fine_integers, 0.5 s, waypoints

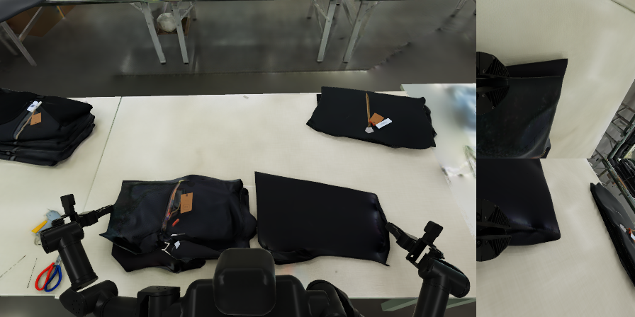R 353 -646 60, 81 14 -57, -17 -87 -46, 10. L 482 603 81, 67 -43 -61, -14 -88 46, 10. Camera -101 0 1277, 57 0 -82, -3 -100 -3
35298,-64566,5959,-24585,5221,-12159,962,48250,60307,8074,24458,687,9966,952

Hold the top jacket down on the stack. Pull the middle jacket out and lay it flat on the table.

34494,-72943,4505,-24625,5720,-12374,0,48272,60402,7444,24491,688,9949,0
